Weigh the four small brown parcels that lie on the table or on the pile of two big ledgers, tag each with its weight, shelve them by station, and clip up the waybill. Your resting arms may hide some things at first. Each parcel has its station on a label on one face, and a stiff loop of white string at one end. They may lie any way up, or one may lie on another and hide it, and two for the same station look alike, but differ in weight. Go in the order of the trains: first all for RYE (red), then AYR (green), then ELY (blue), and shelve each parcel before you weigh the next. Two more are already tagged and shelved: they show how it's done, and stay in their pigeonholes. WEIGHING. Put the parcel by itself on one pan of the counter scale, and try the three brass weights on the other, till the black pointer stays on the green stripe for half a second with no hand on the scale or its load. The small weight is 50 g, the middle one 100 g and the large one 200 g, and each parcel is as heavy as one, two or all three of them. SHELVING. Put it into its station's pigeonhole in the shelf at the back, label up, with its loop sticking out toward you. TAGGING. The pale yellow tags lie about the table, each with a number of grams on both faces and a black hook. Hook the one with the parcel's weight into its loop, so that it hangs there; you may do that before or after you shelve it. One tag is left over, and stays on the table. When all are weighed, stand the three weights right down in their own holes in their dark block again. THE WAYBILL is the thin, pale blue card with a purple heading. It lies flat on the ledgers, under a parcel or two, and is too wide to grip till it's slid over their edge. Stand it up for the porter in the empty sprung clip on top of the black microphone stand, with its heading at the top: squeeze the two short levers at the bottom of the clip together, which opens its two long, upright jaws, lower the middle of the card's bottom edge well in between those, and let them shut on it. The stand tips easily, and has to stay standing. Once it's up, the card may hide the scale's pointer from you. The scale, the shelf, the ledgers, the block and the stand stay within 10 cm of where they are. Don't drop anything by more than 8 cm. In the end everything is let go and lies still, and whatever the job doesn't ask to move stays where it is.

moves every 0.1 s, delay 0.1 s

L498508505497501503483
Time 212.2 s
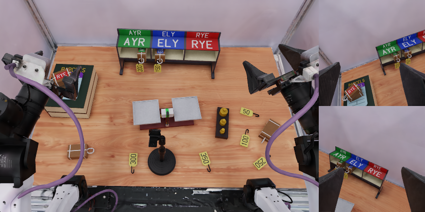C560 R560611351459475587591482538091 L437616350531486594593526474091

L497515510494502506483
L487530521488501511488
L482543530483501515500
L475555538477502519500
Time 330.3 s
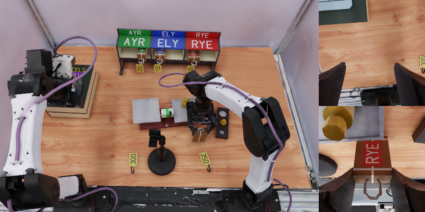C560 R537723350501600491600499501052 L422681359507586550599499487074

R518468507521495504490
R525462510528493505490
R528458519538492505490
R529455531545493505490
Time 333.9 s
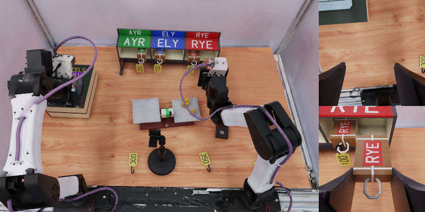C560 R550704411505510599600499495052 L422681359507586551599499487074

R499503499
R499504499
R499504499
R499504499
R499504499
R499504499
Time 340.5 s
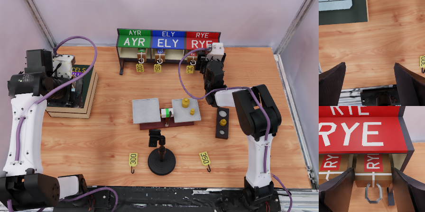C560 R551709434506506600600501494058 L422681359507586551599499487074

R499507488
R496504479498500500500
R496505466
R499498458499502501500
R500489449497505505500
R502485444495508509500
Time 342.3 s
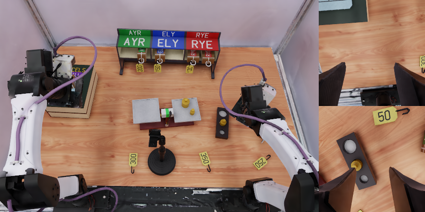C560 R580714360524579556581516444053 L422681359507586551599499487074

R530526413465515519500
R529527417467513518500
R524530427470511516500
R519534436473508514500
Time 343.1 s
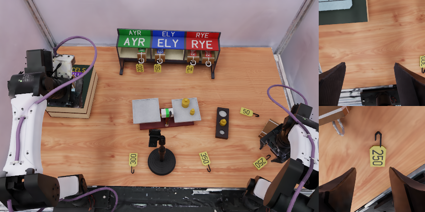C560 R600727328512599512556503417053 L422681359507586551599499487074

R492510487494499504500
R492509487494499504500
R492509486493500504500
R492509486493500504500
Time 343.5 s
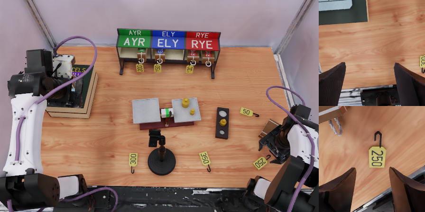C560 R600729328511599511557503418053 L422681359507586551599499487074

R492508486493500503500
R494505489495500503500
R496502492496500502500
R498500495
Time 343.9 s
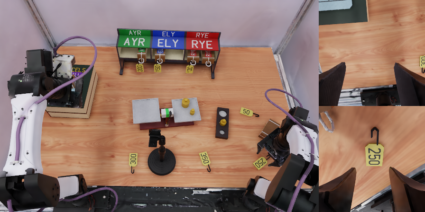C560 R598731326509599507557501418053 L422681359507586551599499487074

R498500497
hold
hold
hold
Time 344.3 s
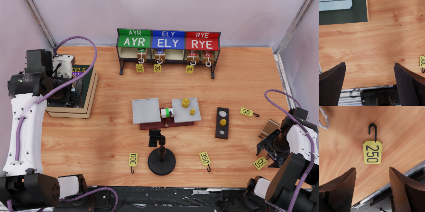C560 R598731324508600505557500418053 L422681359507586551599499487074

hold
hold
R501499501
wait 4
R504510506502500498500
R508520511504499497500
R506526507502499498500
R503527501500500500500
R502517501
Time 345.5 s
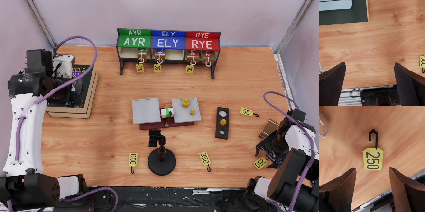C560 R598736325507600504557499418053 L422681359507586551599499487074

R503509503
R503507504
R503509503
R502512502
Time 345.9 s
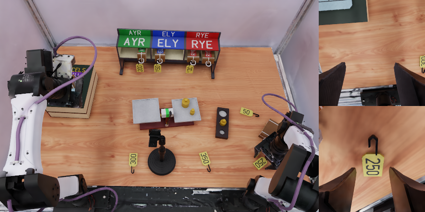C560 R598738325508600505557500418053 L422681359507586551599499487074

R502513501
R502510502
R502507502
R502506502
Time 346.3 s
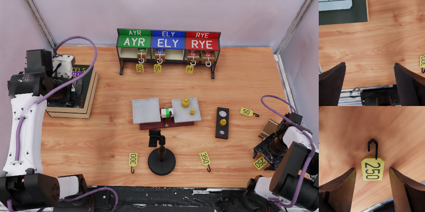C560 R598740324507600504557499418053 L422681359507586551599499487074

R502506502
R502506502501499499466
R502506502501499499466
R503506501501499499475
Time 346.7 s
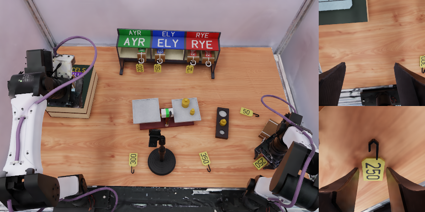C560 R598740325507600505557500418037 L422681359507586551599499487074

R502506501501500499488
R502506501501500499488
R502506501501500499488
R502505501
R502505501
R502506501
R502505501
R502506501
R502506501
R502505501
R502505501
R502506501
R502505501
R502505501
R502506501
R502506501
R500490500
R499475499502499498490
R495461520511496492490
R492449542521493486490
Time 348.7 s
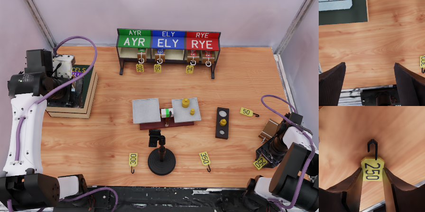C560 R598739324508600505557500418031 L422681359507586551599499487074

R484447572530489481490
R476451587535488480490
R471457596538489481490
R470458602541490481490
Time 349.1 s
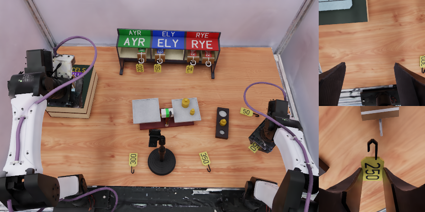C560 R590727341519593532573508432031 L422681359507586551599499487074

R469457606544490482490
R467454609546489483490
R465452609547488484490
R463451607548487484490
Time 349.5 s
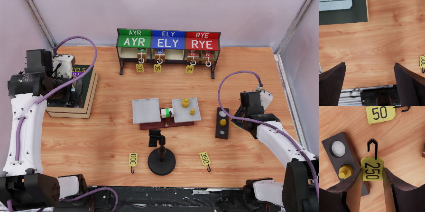C560 R579723366524575562586513451031 L422681359507586551599499487074

R463452603546486484490
R462452600545485484490
R463453597543485484490
R462451598543484485490
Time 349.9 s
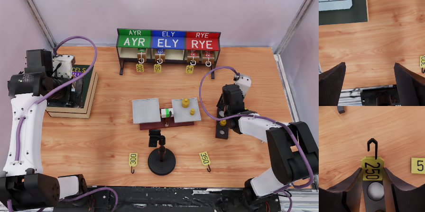C560 R568724391521550584595510470031 L422681359507586551599499487074

R465455591539485487490
R469460581534486488490
R477465563526490493490
R485469550519493496490
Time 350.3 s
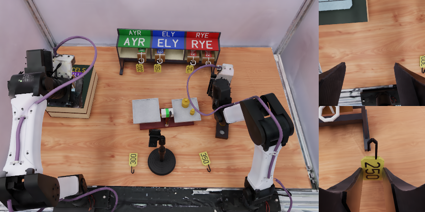C560 R561726414514527595599501486031 L422681359507586551599499487074

R491468533515496499490
R492469523512497501490
R495472515510498501490
R495474514509498502490
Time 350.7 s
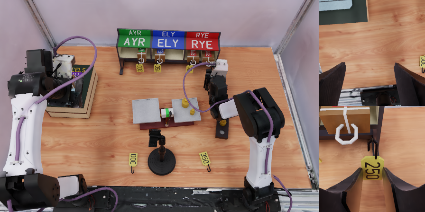C560 R558725421510520597599498490031 L422681359507586551599499487074

R496474513509498502490
R496475513509499502490
R496477511508499502490
R497485507505499501490
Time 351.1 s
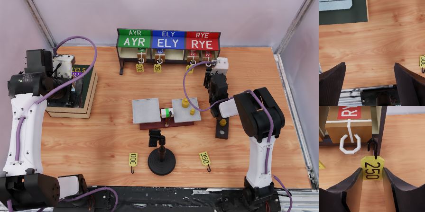C560 R557721423509516598600499491031 L422681359507586551599499487074

R498493503
hold
hold
hold
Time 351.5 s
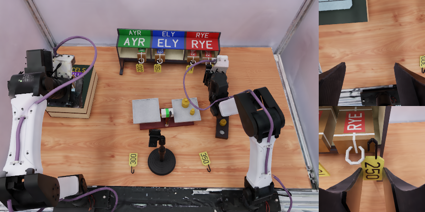C560 R557719425508512599600500492031 L422681359507586551599499487074

hold
R501499500
R497499499
R494499498500499500490
R490499498
R488500497500498500490
R490499497
R491499497
R492500498
R492499498
R492502497
R492504497501499501490
R494509496
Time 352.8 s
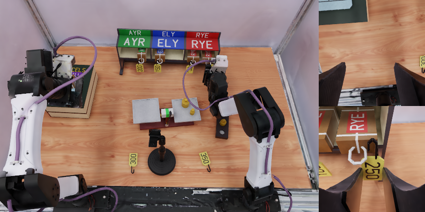C560 R556718425508512599600500492031 L422681359507586551599499487074

R496515495499499500490
R497515495
R497514494
R497512494
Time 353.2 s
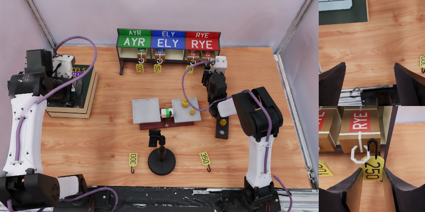C560 R555719425507511599600501493031 L422681359507586551599499487074

R497511494
R498512494
R498512494
R498512494
R498511495
